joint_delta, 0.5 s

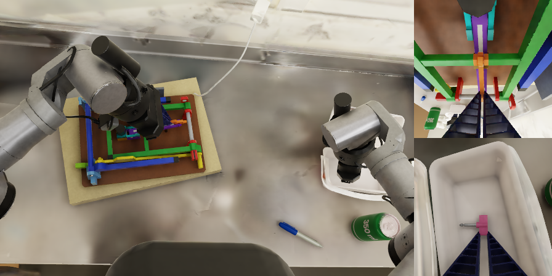R joints -54 -66 58 -72 -59 85 38, 362 -507 17, -14 -48 -86, -96 26 0, 13. L joints -62 36 -41 -82 77 75 -57, 446 0 105, 8 -45 -89, 98 17 0, 6. Camera 142 10 878, 32 -13 -94, 1 -99 14

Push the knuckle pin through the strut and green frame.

R464431457403426579496487 L500500500500500500500499
